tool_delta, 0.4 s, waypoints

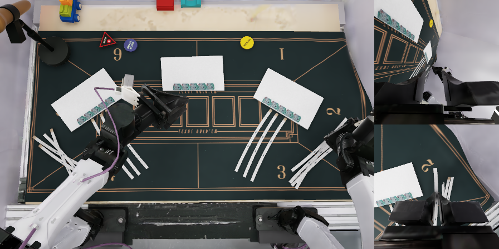R 476 743 62, 47 75 46, 69 1 -73, 8. L -11 628 136, 67 37 64, 20 -92 33, 45. Camera 813, 1 99 12, 100 -1 0

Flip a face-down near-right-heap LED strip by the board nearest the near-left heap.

R499500500500500500493 L456538500491479488500
